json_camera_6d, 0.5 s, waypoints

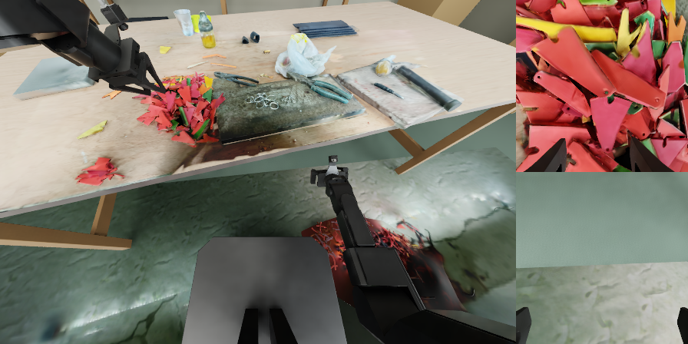R 306 -9 665, 10 -45 89, 99 -7 -15, 99. L -258 -204 356, 21 9 97, 98 -1 -21, 41. Base. Camera 280, 0 -50 -86
{"right": {"position": [0.306, -0.009, 0.665], "rotation": [-0.133, -0.892, -0.432, 0.986, -0.075, -0.149], "gripper": 0.099}, "left": {"position": [-0.258, -0.204, 0.356], "rotation": [0.009, -0.996, 0.090, 0.978, -0.010, -0.208], "gripper": 0.041}, "base": [0.000, 0.000, 0.000]}

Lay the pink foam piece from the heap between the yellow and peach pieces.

{"right": {"position": [0.306, -0.009, 0.665], "rotation": [-0.133, -0.891, -0.434, 0.986, -0.075, -0.149], "gripper": 0.100}, "left": {"position": [-0.252, -0.204, 0.356], "rotation": [0.024, -0.996, 0.090, 0.977, 0.005, -0.213], "gripper": 0.042}, "base": [0.000, 0.000, 0.000]}
